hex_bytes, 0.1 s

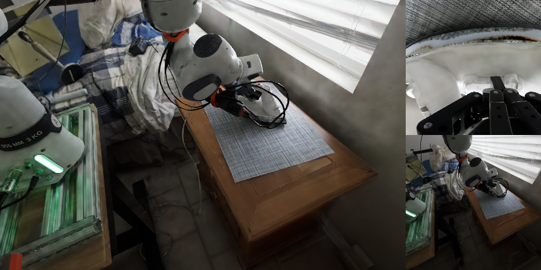R 120 492 616, 40 82 41, -72 0 70, 0. Camera 561, -9 73 67, 99 13 0

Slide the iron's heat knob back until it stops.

8017FB7ED800800800FFF
